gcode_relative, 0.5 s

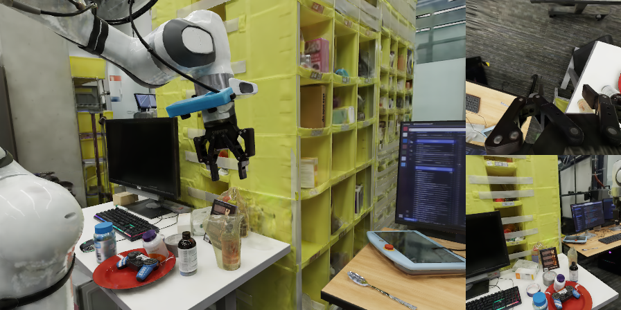R 326 -163 367, -2 -14 -99, -3 99 -14, 66. Camera -182 -480 496, 85 51 -13, 51 -86 -4

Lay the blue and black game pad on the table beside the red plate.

G91 G1 X6.6 Y60.3 Z-43.7 A1.3 B-0.4 C0.4 S55.9
